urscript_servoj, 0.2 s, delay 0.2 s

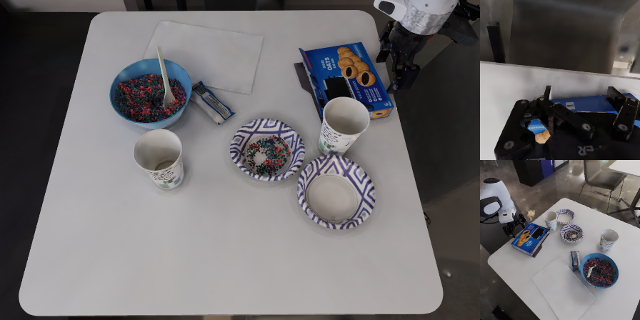R joints 45 45 -27 -112 35 149 85, 566 173 23, -1 -1 -100, 100 -3 -1, 89. Camera 1069 -230 669, -45 5 -89, 12 99 0
servoj([0.7883, 0.7918, -0.4725, -1.9503, 0.6149, 2.5941, 1.4839])
rq_move(0)

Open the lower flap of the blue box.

servoj([0.7344, 0.7987, -0.4582, -1.9460, 0.6296, 2.6129, 1.4400])
